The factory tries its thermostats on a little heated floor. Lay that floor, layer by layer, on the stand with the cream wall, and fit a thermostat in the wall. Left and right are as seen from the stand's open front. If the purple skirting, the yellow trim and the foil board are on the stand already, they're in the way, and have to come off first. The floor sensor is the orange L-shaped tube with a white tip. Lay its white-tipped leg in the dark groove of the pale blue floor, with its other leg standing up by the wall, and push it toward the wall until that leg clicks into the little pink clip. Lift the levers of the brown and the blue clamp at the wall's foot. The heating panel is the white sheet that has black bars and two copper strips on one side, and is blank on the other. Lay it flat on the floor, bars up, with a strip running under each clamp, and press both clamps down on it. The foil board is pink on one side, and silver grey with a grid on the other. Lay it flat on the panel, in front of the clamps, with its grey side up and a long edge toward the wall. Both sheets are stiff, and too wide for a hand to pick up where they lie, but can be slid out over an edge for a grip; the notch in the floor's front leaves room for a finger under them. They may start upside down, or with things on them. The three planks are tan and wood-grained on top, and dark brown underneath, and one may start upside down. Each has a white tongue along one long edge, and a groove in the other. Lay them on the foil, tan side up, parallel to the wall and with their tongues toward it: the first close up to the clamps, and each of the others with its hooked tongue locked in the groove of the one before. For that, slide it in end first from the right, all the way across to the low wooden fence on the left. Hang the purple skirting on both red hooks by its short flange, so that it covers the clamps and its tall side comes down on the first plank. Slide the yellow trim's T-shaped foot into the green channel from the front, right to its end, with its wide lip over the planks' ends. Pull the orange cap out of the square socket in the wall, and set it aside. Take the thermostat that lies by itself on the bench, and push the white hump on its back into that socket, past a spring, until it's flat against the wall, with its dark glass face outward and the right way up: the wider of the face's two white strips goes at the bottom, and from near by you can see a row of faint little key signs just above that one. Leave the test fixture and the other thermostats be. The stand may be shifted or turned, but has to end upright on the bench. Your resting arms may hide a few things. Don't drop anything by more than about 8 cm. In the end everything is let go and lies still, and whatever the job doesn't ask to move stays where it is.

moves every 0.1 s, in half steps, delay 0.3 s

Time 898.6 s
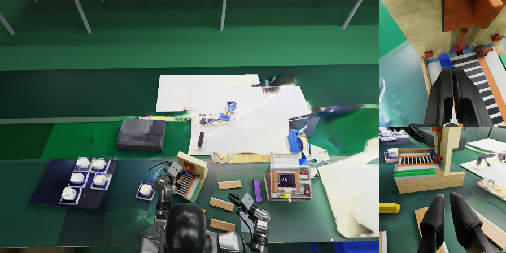C555 R536765337424520562562495578008e553750265 L481768364550567555575499434002e460753302

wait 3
Le499500498
L500498503504500499500e496502498
L499494506507498500500e493502497
L502490506510500498500e488504496
L503486508512500496500e485504496
L505486507514498495500e481504494
L509484506514498495500e478504493
L511484502515500494500e475504493
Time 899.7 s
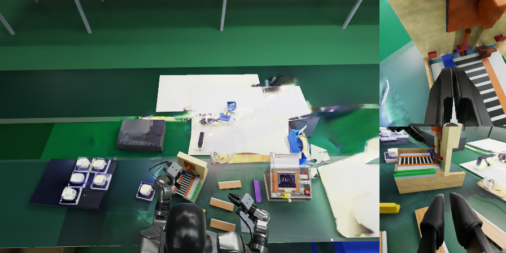C555 R536765337424520562562495578008e553750265 L480767365549565558576501435002e458754301

L512484499514500492500e474504491
L514486495513500491500e473504490
L519486492511500492500e471502491
L521490485509502491500e471502491
L522492480504502492500e472502488
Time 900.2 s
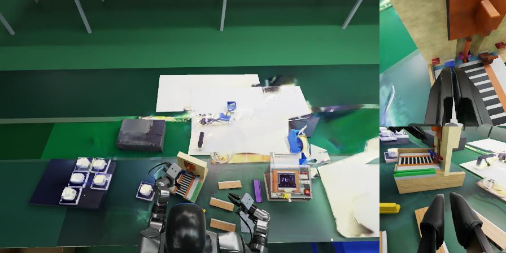C555 R536765337424520562562495578008e553750265 L480765366549558565577507437002e453755299

L522498475501502492500e472500488
L521502471500502493500e471500486
L519506465497502492500e471500486
L520506462495502493500e474498487
L518508460492504496500e476498487
